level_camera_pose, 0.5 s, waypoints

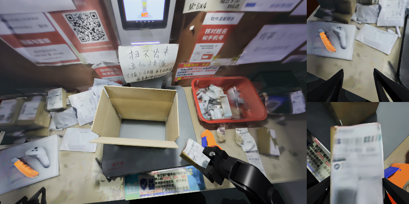R 222 554 13, -40 85 33, 62 -1 78, 70. L -381 512 -100, -32 70 63, 89 0 46, 52. Camera 714, 3 90 44, 100 -3 0
R556639253460585533562499578070 L405628225468570563589500546052

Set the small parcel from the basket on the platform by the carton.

R532645245453586519530495595029
